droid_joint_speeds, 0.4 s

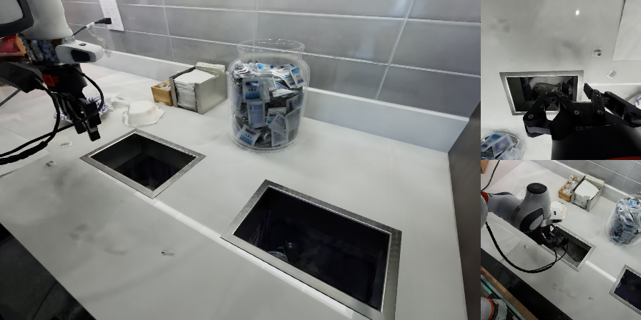R joints -12 -6 16 -146 2 139 1, 435 30 80, -4 -1 -100, -3 100 -1, 60. Camera 245 -575 381, 64 46 -61, 58 -82 -1

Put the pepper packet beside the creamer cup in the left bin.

[0.16, -0.19, 0.13, -0.27, 0.16, 0.10, 0.24, 0.32]
